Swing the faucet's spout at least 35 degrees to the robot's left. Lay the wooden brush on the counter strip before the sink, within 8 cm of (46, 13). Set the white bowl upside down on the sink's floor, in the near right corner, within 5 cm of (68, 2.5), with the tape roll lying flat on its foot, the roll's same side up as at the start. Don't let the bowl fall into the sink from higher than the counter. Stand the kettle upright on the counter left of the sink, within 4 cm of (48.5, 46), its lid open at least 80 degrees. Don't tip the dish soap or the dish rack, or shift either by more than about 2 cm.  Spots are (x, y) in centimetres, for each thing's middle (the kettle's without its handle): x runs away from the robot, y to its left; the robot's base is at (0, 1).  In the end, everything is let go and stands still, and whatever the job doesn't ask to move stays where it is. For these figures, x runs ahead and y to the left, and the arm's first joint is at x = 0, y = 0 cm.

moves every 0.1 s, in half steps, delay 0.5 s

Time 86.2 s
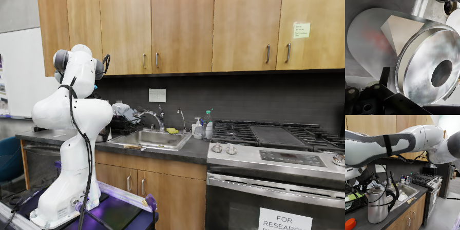C508 R359533561549587501587451501089e388467460

hold
R507500499
R514500498
R519498498
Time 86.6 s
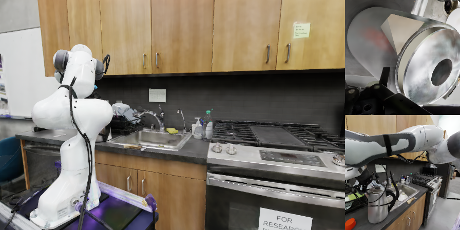C508 R359533561549587501587451500089e388467460

R523498498
R528498498
R529498496
R530496495
R529496492
R526494493
R523494494
R519490494
R516486495500494500500
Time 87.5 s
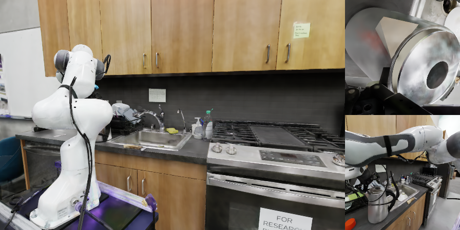C508 R361533561549587500587451499089e389467460

R514476494500494500500
R514466494500494500500
R518454491500494500500
R520444488498494499500
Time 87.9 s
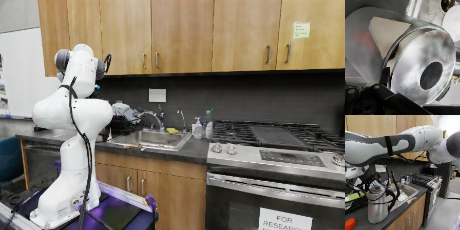C508 R363533561549587499587451499089e390466460

R527436487498494499500
R532434485498494499500
R545432482498494499500
R556432481498494499500
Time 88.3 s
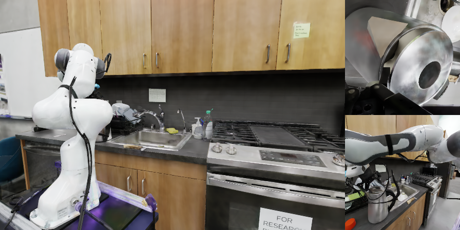C508 R363531561549587500587451498089e390466459

R568438476498494499500e546452463
R576444469496494498500e552444455
R573458463496494498500
R565470463497492496500
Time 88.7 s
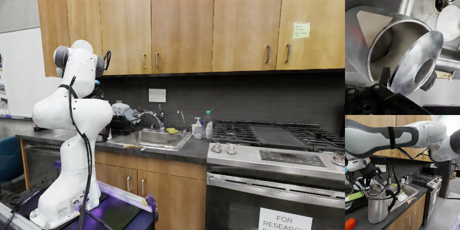C508 R364523560549587500587451498089e391463457

R549480464498492495500
R536488469499492497500
R529494474501492498500
R527496478500492500500
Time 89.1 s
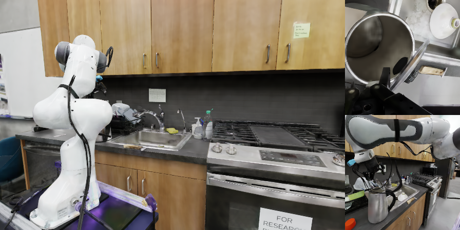C508 R371515558547588500588453498089e395459454

R526496479500492500500
R528496480500492500500
R527496482500492500500
R523496485502490501500
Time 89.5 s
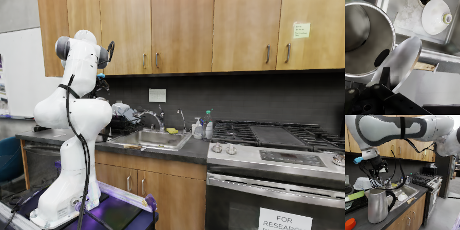C508 R377511554549587499587451498089e398455450

R519498489503490499500
R515498492503490499500
R513498493502492501500
R512498495500492500500
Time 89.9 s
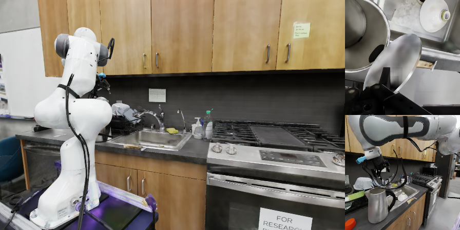C508 R379511552549587498587451498089e399453448

R511500496500492500500
R509500496500494500500
R506500496
R504502496
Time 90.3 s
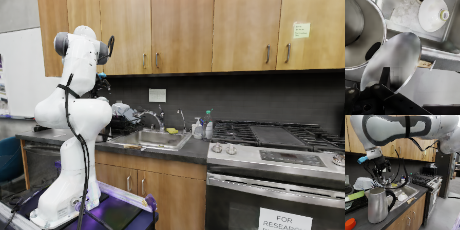C508 R380511551549587499587451498089e400451446

hold
hold
hold
hold
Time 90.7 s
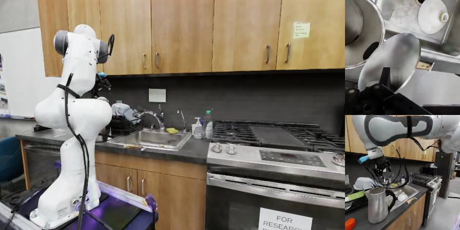C508 R381510551549587500587451500089e401450445

R496500503
R498500504
R498500504
R498500504
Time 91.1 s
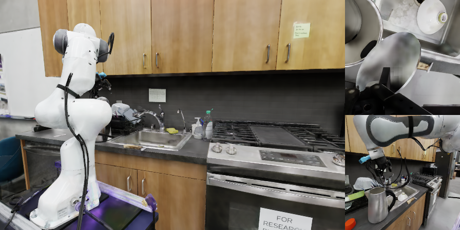C508 R382510550549587500587451501089e401449443

R498500504
R498500504
R498500504
R498500504
R498500504
R498500504
R498500504
R498500504
hold
R491496509
R484492514
R472472520499502506500
R465454520499504511500
R461430512499508524500
R462414505498512535500
R468418502498512535500
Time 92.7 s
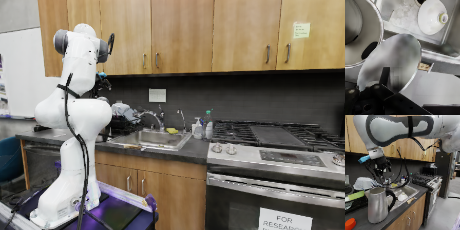C508 R382510551548588501588452501089e401450444

R478428500498510530500
R487460500497506519500
R491484500496502509500
R496500498
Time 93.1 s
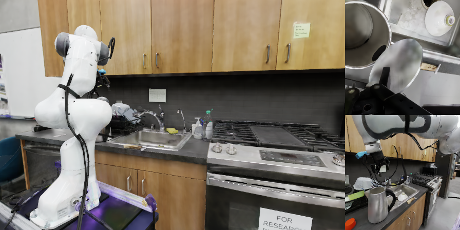C508 R377504554541591501591459498089e400452447

R497506496
R498504495
R499502493
R501500494
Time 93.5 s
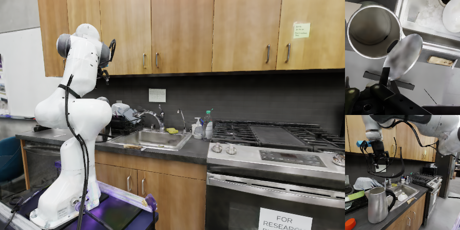C508 R374493554527596500596473493089e401453449

R502498496
hold
hold
hold
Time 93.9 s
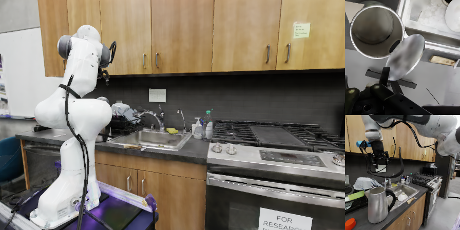C508 R373493554526597499596474493089e401454450

hold
hold
hold
hold
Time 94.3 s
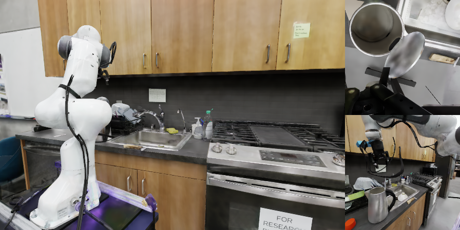C508 R373493554526597498596474494089e401454450

hold
hold
hold
hold
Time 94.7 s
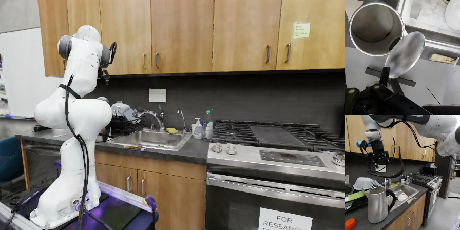C508 R373493554526597498596474494089e401454450

hold
hold
hold
hold
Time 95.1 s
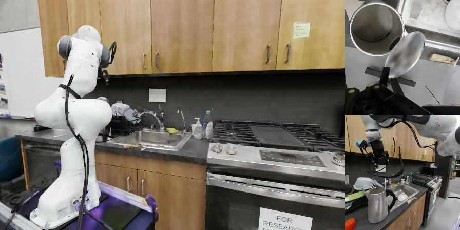C508 R373493554526597498596474494089e400454450

done
